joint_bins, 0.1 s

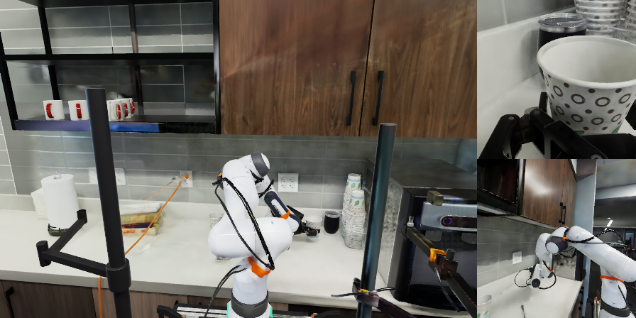R joints 19 57 -35 -103 -113 139 -10, 668 -309 66, 51 -83 -23, -85 -52 2, 77. Camera -768 -43 827, 96 10 -26, 10 -99 0

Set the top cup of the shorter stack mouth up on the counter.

128 128 128 128 129 128 127 222
